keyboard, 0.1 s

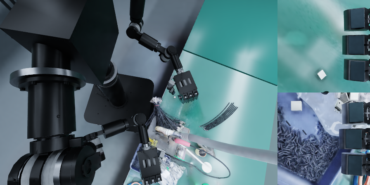R 88 873 -160, -4 100 1, 46 1 89, 27, tips -111 -69 128, -99 -99 124, -75 -117 125, -52 -136 119. L 261 849 266, 2 99 12, 83 5 -55, 29, tips -112 68 129, -100 102 127, -77 121 127, -53 138 119. Base. Camera 920, 0 95 32, 100 0 0

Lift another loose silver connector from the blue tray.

R> d3 r1 w2 i2 e3 l1 x1 L> x1
